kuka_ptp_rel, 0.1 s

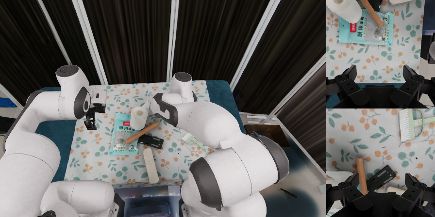R joints -9 -14 27 -147 17 134 19, 406 -105 204, -2 9 -100, -85 -52 -3, 85. L joints 1 -41 0 -153 -1 113 44, 335 252 315, 2 -1 -100, -100 -3 -2, 85. Camera -121 -33 1104, 55 -3 -83, -1 -100 3

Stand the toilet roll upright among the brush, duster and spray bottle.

R: PTP_REL {A1 0.86, A2 3.18, A3 1.19, A4 3.26, A5 -1.60, A6 0.08, A7 4.01}
R: GRIP(84.5)
